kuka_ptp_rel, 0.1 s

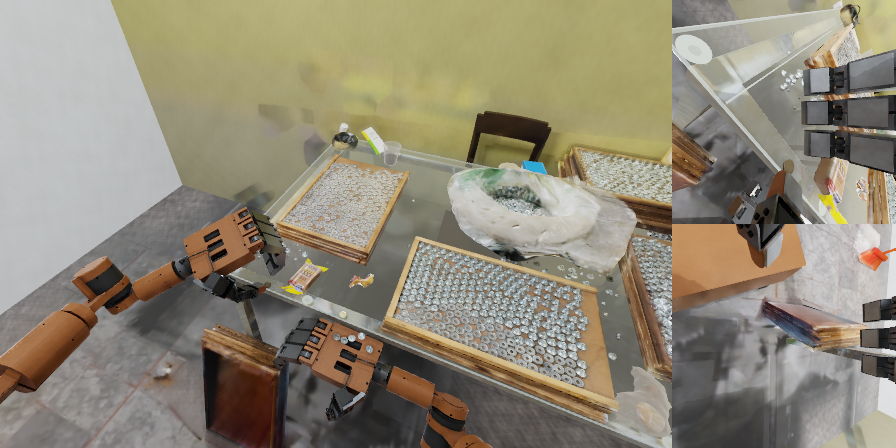R joints 109 -102 -94 -31 105 59 -140, 393 31 -174, -13 -2 -99, -96 -23 13, 114, tips -129 -30 147, -226 -161 108, -203 -193 105, -176 -221 95. L joints -120 -62 -60 60 27 62 124, 584 175 21, 13 -14 -98, 94 -30 17, 35, tips -134 62 126, -131 104 125, -107 130 126, -81 152 113. Torso joints 469. Base. Camera 85 2 649, 74 0 -67, -1 -100 0

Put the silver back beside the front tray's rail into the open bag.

R: PTP_REL {A1 -0.39, A2 -0.08, A3 -0.03, A4 -0.53, A5 -0.07, A6 -0.20, A7 0.07}
L: GRIP(34.5)
